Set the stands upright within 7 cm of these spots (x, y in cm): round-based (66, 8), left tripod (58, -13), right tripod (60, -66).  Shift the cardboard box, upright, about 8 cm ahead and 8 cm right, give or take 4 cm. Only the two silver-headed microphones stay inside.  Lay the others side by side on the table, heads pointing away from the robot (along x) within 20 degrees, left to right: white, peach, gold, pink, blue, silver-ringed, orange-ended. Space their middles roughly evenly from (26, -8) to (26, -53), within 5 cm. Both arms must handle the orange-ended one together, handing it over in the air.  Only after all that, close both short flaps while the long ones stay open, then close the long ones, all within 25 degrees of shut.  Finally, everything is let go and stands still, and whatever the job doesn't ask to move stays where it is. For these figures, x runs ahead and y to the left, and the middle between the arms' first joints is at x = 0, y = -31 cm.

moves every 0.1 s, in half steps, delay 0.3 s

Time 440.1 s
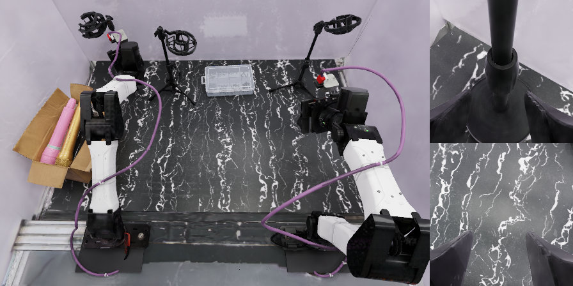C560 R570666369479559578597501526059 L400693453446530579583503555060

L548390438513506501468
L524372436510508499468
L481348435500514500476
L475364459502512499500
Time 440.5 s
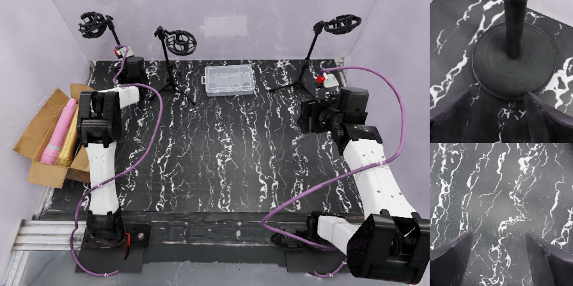C560 R570666369479559578597501526059 L407698440449538577585508552053

L453366456490518501500
L444386444475522500500
L441392427459530502500
L437374417459534502500
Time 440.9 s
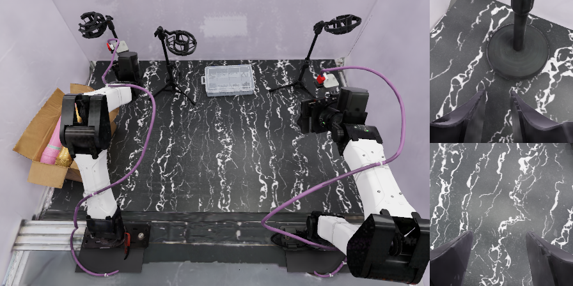C560 R570666369479559578597501526059 L403680432452537579587507549028

L439352417463538501500
L451370418467538500500
L464398417467536500500
L472428416467534500500
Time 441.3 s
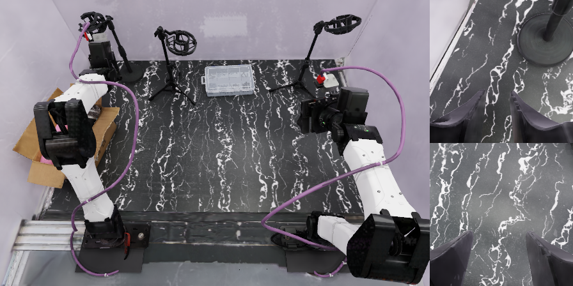C560 R570666369479559578597501526059 L391669421460554574591515538028

L478446415467534500500
L473446412471532501500
L470438411476530502500
L483438436486524504500
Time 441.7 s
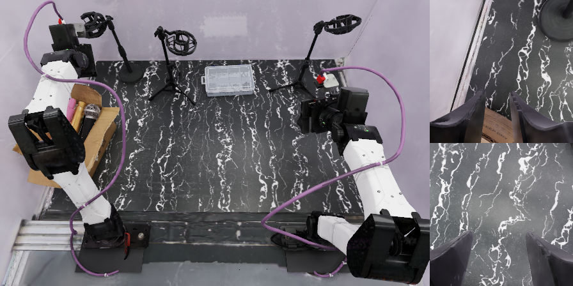C560 R570666369479559578597501526059 L382660410470567568595519523028

L486436438489524505500
L483450428486526504500
L472454416482526503500
L476448432491522504500
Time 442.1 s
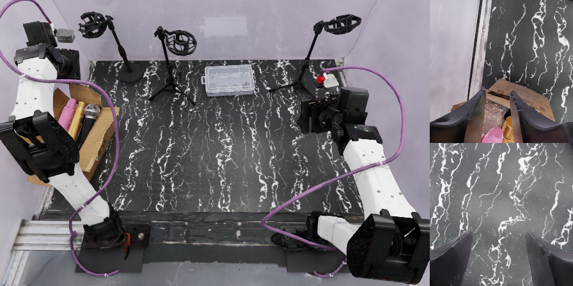C560 R570666369479559578597501526059 L376657400477576561597520512028

L476442432491524504500
L482446430491526504500
L475446422486528504500
L478450433491522504500
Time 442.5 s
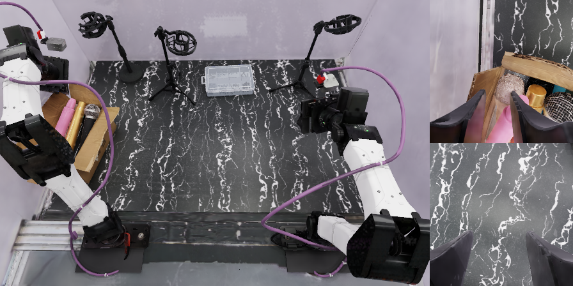C560 R570666369479559578597501526059 L369658388482583552598520503028

L481454437491522504500
L490460447493524504500
L491460449492522502500
L488458454495520503500
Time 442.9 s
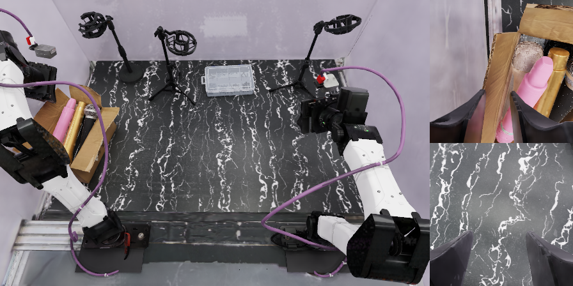C560 R570666369479559578597501526059 L363656378486588546598519494028

L492460463497518503500
L499470471496516501500
L500474477498514501500
L499476482500512500500
